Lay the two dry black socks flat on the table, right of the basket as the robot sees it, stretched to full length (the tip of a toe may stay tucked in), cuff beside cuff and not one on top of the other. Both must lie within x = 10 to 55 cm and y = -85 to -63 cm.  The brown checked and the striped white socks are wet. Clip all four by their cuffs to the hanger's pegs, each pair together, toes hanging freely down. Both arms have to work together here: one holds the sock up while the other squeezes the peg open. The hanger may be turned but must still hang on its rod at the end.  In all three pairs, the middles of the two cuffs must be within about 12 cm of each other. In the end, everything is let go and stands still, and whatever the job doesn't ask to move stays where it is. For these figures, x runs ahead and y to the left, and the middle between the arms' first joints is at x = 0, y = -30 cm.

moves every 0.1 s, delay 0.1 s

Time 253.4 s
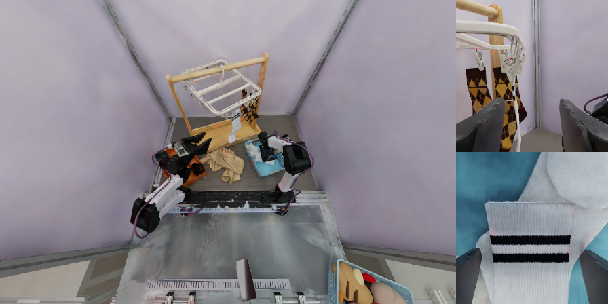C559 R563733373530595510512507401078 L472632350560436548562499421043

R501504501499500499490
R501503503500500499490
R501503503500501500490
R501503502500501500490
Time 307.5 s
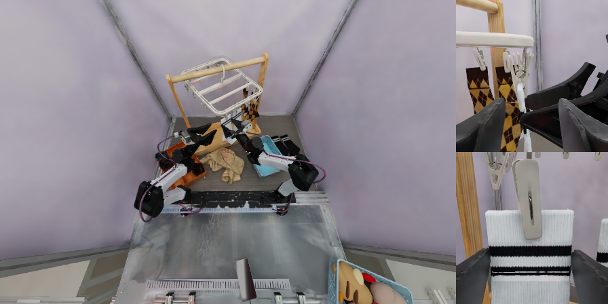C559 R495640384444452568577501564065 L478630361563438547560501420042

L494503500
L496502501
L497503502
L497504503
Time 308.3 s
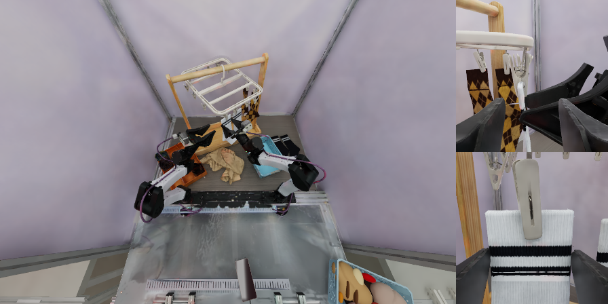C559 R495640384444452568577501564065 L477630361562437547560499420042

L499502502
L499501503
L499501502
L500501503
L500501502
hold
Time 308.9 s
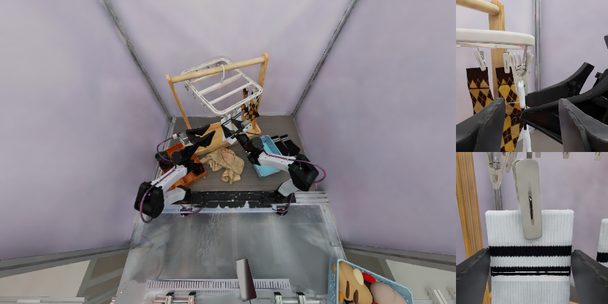C559 R495640384444452568577501564065 L476630361562437547560499420042

hold
hold
hold
hold
R500500500500500500514 L497501497500500501500
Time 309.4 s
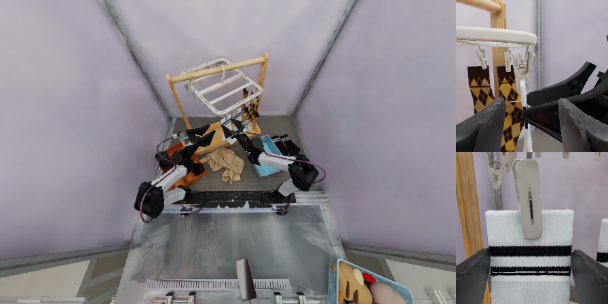C559 R495640384444452568577501564065 L476631361561437548561498420042

R500500500500500500512 L494504495499500502500
R501501498500500500510 L491506493498500503500
R502501497 L491508491498501504500
R511506486 L494510490497502505500
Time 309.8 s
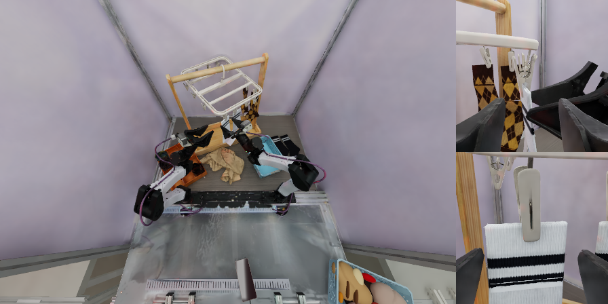C559 R495641383444453568577500564077 L473630360560438550563498422042

R519509476 L496512491496503506500
R517506478 L500512494496503505500
R520502477501501502500 L499512495496503505500
R521504477500502501500 L499513495495503505500
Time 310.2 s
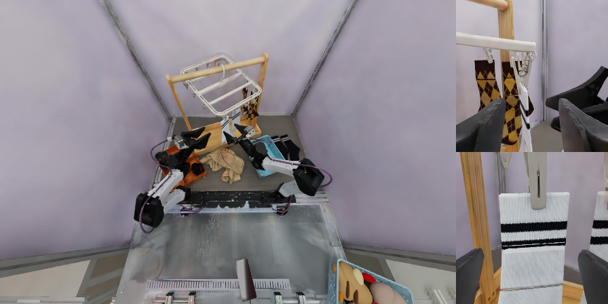C559 R499646377442455568576500565077 L471631358561440551563499422042

R520510479 L499513496496503505500
R520512480495503496500 L498510494497503505500
R517517485491504493500 L499511494497504505500
R516525487488505490500 L499512495496503505500
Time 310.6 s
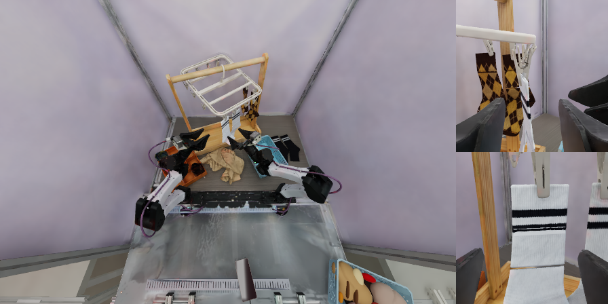C559 R506647367441456568575501566077 L468633357563443553563499423042

R510524494490505490500 L501510495497503504500
R507528499489505489500 L503508496497503503500
R505531501489505488500 L504508498498503502500
R505531499489504489500 L504508500498503502500
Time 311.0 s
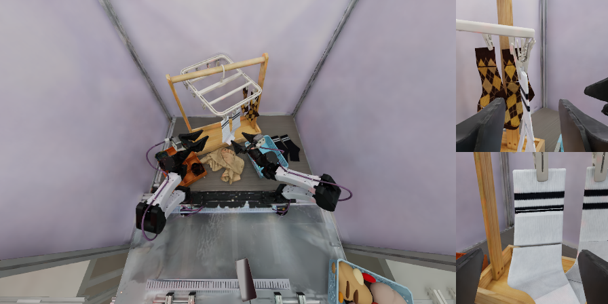C559 R509649363440463571576502565077 L468634355564445553563499422042

R506525498491504491500 L503507500498503502500
R506521500492504492500 L503505499499503502500
R505521500492504492500 L502503499
R505520500493503493500 L502502499
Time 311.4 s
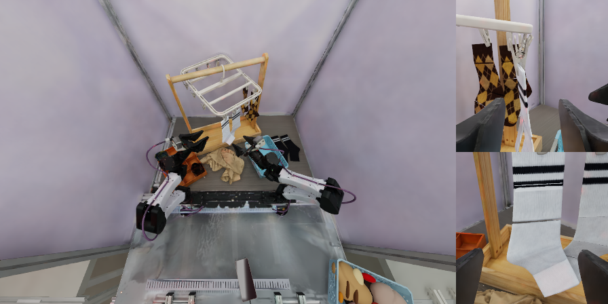C559 R511653361439471574577501564077 L468635355566446553562498421042

R504518499493503493500
R504517501494503494500
R502514502495503495500
R501511504496503496500
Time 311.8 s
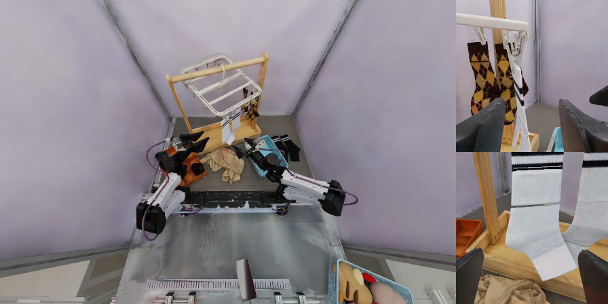C559 R513656359438477575577500563077 L469635355567447552560499420042

R500509504497503497500
R500507504498502498500
R501505504498502499500
R500504504
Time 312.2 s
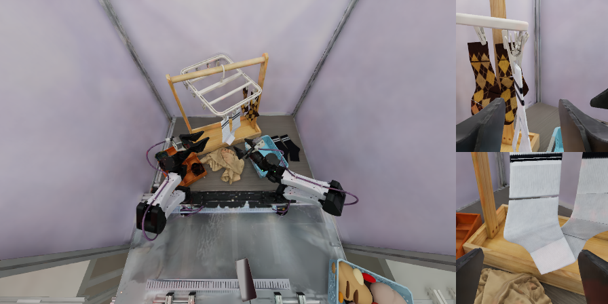C559 R513657359439479576578499563077 L468635355567447552560499420042

R500503503
R500502503
hold
R500497500
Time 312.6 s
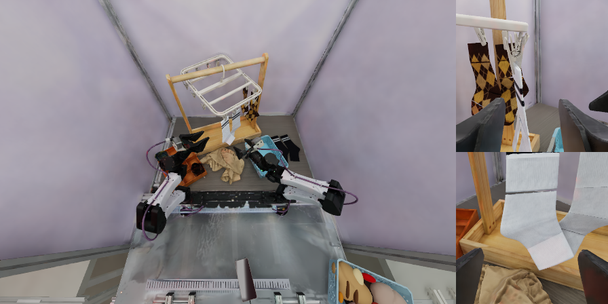C559 R513659360439482577579499562077 L468635355567446551560499420042

R501496500
R501497500
R500497500
R500497500
R500497500
R500497500
R500497500
R500497500
R500497500
R500497500
R500497500
R500497500
R500497500
R500497500
R500497500
R515500503496503498500
R530503506491506495500
R532505505490506494500
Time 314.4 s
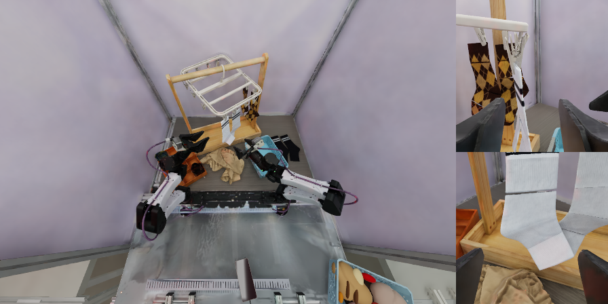C559 R516658361441483579580500560077 L468635355567446551560499420042

R536511505486506491500
R534524504482505487500
R528529504482503487500
R531533504481504486500
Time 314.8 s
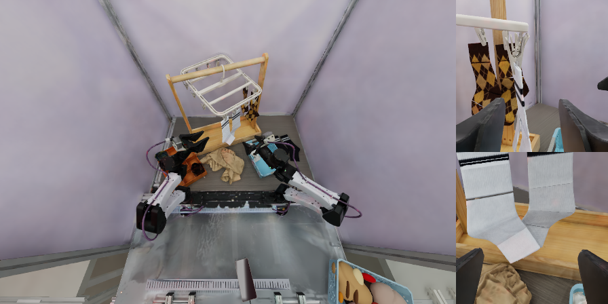C559 R528654363449489585586503551077 L468635355567446551561499420042

R532534502479503487500
R527529500482502488500
R532526500481503489500
R532527499481502490500
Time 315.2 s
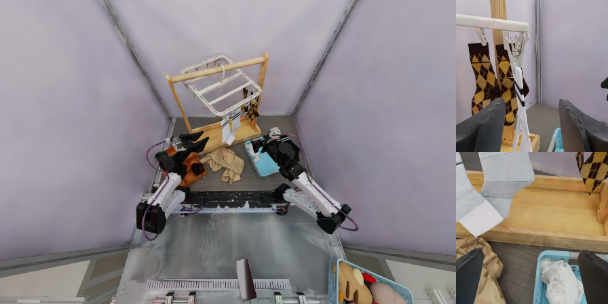C559 R541658366457507590590501543077 L468635355567446552561499420042

R528525498482501491500
R531527500482502491500
R529530500480501491500
R528529500481500492500
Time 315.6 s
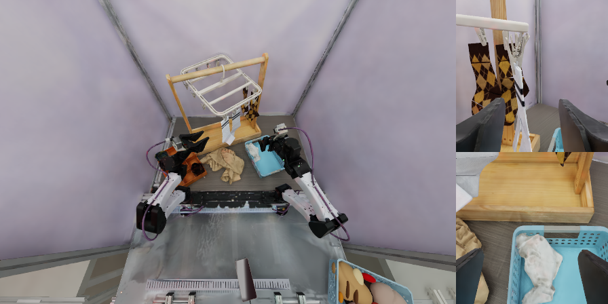C559 R553661368466522591594502535077 L468635355567446552561499420042

R532528501482501492500
R532528499482500493500
R532527499483500494500
R534526500483501495500
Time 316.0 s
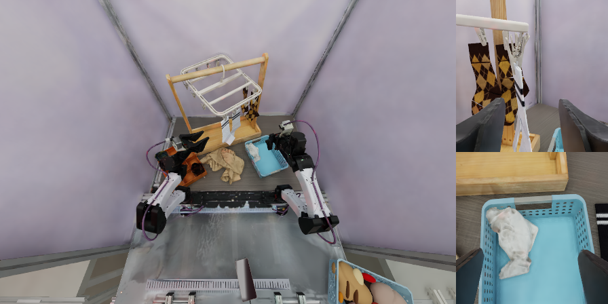C559 R565666370474536590596501527077 L468635355567446552561499420042

R532527500483500496500
R533527501483500496500
R521521499488498497500
R520521498488498498500
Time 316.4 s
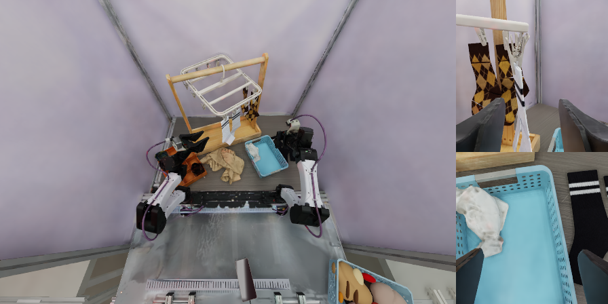C559 R580673372484552584598501518077 L468635355567446552561499420042

R523522499487499498500
R532519501487501498500
R525517501489500498500
R524520500488500498500
